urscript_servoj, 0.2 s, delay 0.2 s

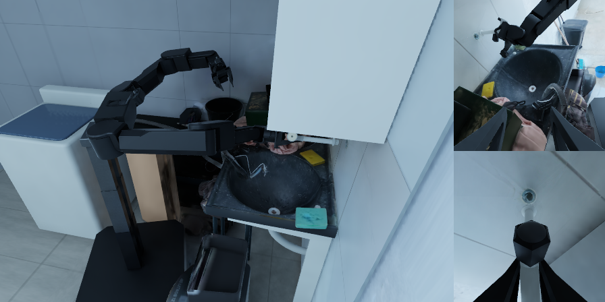R joints -98 21 115 -61 0 11 68, 729 -236 254, 87 -48 10, 17 50 85, 21. L joints 109 -51 -98 75 82 -59 -16, 497 171 325, 23 -88 -42, -95 -10 -31, 49. Camera 316 -1114 826, 11 82 -56, 99 -14 0
servoj([-1.7124, 0.3662, 2.0083, -1.0680, -0.0025, 0.1922, 1.1800]) # right
rq_move(203) # right
servoj([1.9088, -0.8903, -1.7022, 1.3148, 1.4321, -1.0355, -0.2751]) # left
rq_move(129) # left

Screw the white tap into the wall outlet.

servoj([-1.6735, 0.3452, 1.9701, -0.9982, 0.0340, 0.1976, 1.1349]) # right
rq_move(255) # right
rq_move(127) # left
